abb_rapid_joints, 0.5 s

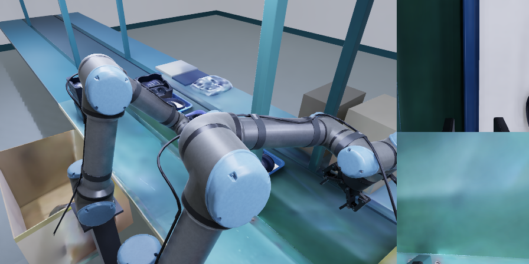R joints -106 -113 -81 -82 112 -10, 594 -415 223, 5 37 -93, -13 -92 -38, 87. L joints -100 -106 -121 -23 93 -100, 546 -7 93, 37 0 -93, 93 1 37, 35. Camera -140 -644 905, 51 65 -56, 79 -62 0
T_ROB_R: MoveAbsJ [-106.1,-113.1,-80.6,-81.7,112.2,-9.6], vmax, fine, tool0;
T_ROB_R: g_MoveTo 87.2;
T_ROB_L: MoveAbsJ [-100.2,-105.8,-120.5,-22.7,92.5,-100.2], vmax, fine, tool0;
T_ROB_L: g_MoveTo 35.1;

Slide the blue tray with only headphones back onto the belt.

T_ROB_R: g_MoveTo 87.6;
T_ROB_L: MoveAbsJ [-100.0,-109.8,-120.0,-19.2,92.5,-100.0], vmax, fine, tool0;
T_ROB_L: g_MoveTo 35.3;
